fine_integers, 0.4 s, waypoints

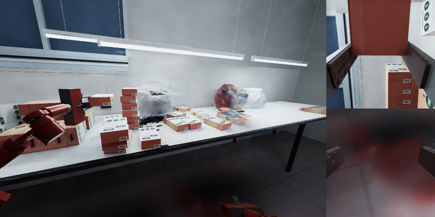R 610 -399 -334, 73 1 -68, 1 -100 -1, 94. L 726 427 270, 100 8 -1, -1 1 -100, 54. Base. Camera 91 1 383, 97 0 -23, 0 -100 1
61039,-39868,-33402,-28687,-84,-12563,9400,72550,42667,26999,-12517,11602,-11369,5435,0,0,0

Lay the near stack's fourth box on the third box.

61052,-39882,-33383,-28695,-78,-12553,9400,71873,42626,27602,-12541,11519,-11352,4404,0,1,1
